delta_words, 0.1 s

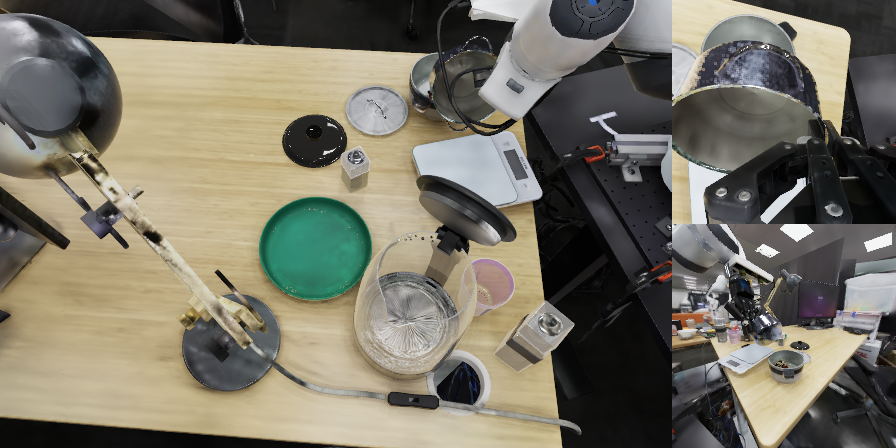R 269 615 569, 8 86 51, 99 -14 9, 8. Camera 772, 0 89 46, 100 0 0

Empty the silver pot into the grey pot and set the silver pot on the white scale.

R left 2 down 9 near 17 tipnear 14 tipleft 1 close 8
